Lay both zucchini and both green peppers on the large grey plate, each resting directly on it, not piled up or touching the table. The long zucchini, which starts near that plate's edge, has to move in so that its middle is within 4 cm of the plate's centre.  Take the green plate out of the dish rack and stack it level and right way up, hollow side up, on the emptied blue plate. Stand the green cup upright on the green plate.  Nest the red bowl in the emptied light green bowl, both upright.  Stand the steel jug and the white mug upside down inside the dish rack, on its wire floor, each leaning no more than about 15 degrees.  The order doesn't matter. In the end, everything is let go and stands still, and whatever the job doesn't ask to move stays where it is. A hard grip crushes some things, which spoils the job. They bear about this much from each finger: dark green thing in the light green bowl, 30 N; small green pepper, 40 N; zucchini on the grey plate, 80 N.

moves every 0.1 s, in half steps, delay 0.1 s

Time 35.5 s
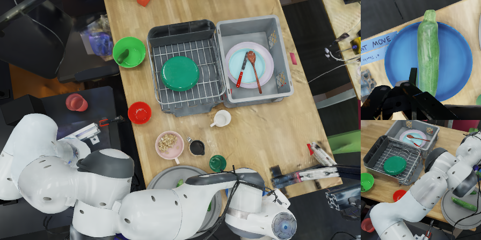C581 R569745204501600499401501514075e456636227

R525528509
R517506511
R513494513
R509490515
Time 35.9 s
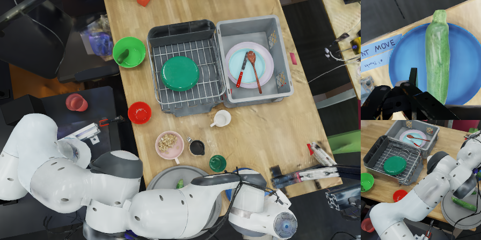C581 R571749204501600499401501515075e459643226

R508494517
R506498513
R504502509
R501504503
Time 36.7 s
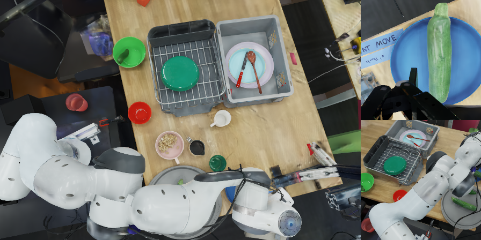C581 R572748206500600500401500516075e460645228

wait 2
R500522504500496500500
R499544509500494500500
R501578513500490500500
R506602516498488499500
R514606511498488496500
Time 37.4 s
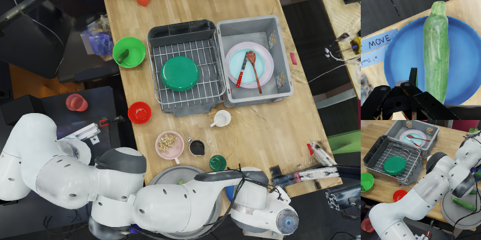C581 R570756207497600501401497513075e461648228

R517602506497490493500
R520578498497494493500
R519556493494496494500
R520534491494496494500
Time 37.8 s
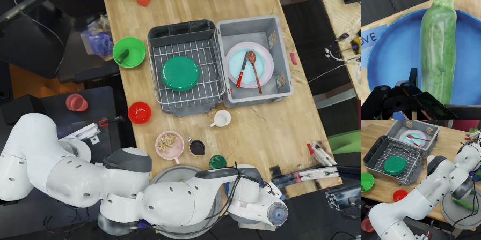C581 R570769209497600502401497511075e463655228

R520522491494496494500
R520514491494496494500
R517510492494496494500
R514506492494496494500
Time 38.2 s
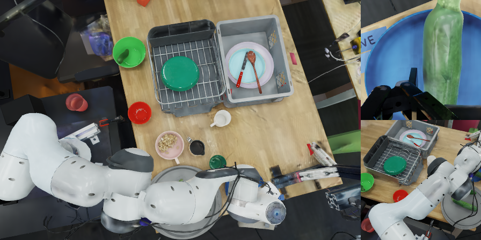C581 R571772209497600502401497511075e464659228

R514506492494496494500
R513504494494496494460
R513504494494496494460
R509506494495496497460
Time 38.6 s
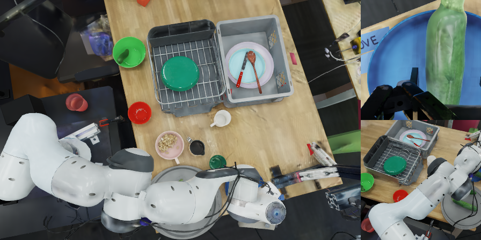C581 R572772209499600502401499511063e464659228

R504504493497496498460
R503504495497498498460
R500502496497500501460
R499502497499500502460
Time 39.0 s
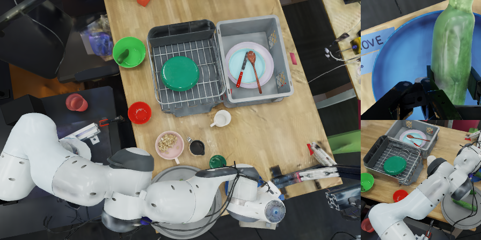C581 R573773208500600500400500509041e464660228

R498502499500500500460
R498502499500502500460
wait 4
R498470499
R498438499
R498414499
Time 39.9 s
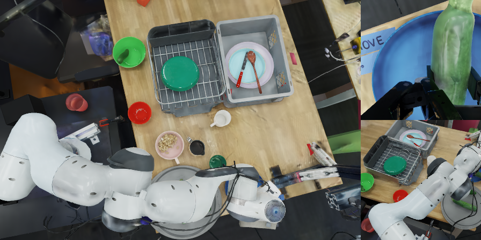C581 R573772208500600500400500509041e464659229

R496396502
R488414504
R477438509503500507490
R472462511503502507490
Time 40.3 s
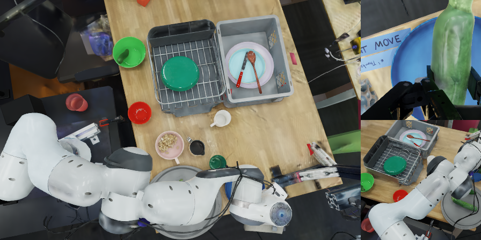C581 R576762207503600499400503509041e463655229

R471476512503502507490
R472478511503502507490
R475476510503502507490
R479474508503502507490
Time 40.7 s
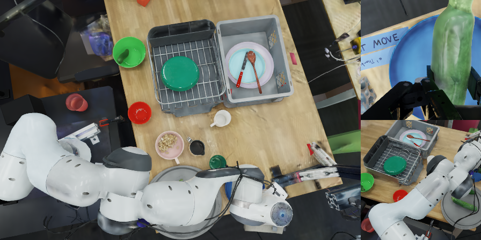C581 R575762207502600499400502509041e463653229

R483480508
R489490507
R493500507
R498506506
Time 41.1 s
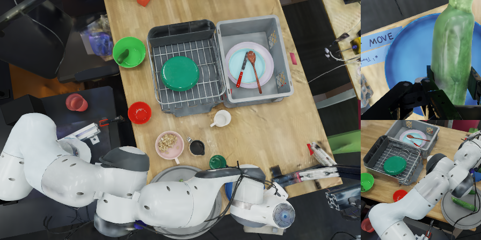C581 R573758207499600499400499509041e462650229

R501506506
R505504503
R508502503
R508502503
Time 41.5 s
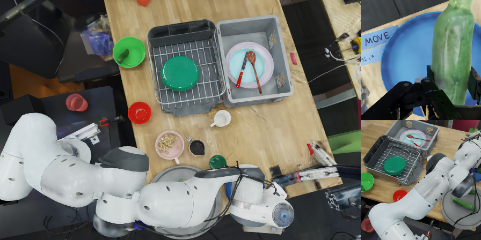C581 R572759208499600499400499509041e462650229

R506502502
R506502502
R507502500
R507502500
R507502500
R506502499
R506502499
R506502499
R506504499
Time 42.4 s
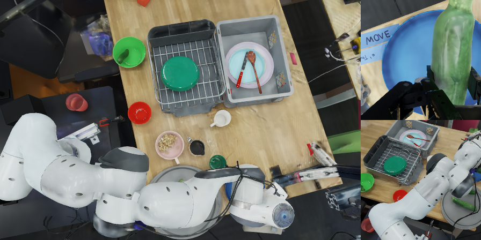C581 R572759208499600500400499510041e462650229

R503504499
hold
R472494496501496498490
R445486493
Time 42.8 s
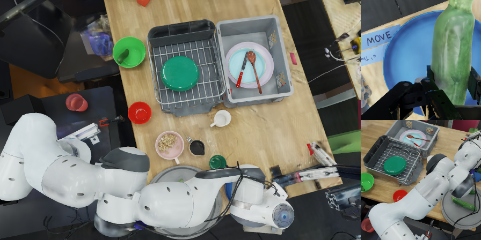C581 R573759208499600500400499510041e462650228

R392478488503490499490
R344466484504486500490
R304458484504484500490
R279456486506484502490
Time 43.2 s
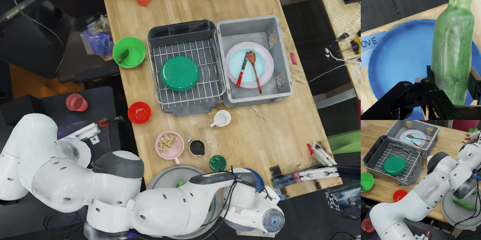C581 R564759205500600502400500507041e458641225

R263460492506482502490
R257468498504482500490
R258474500503482499490
R261480500503482499490
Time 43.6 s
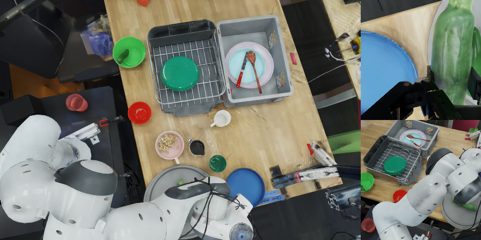C581 R534757199499600506400499499041e443621221

R265488500503482499490
R269494498504484498490
R285510499502484497490
R300526501502486497490
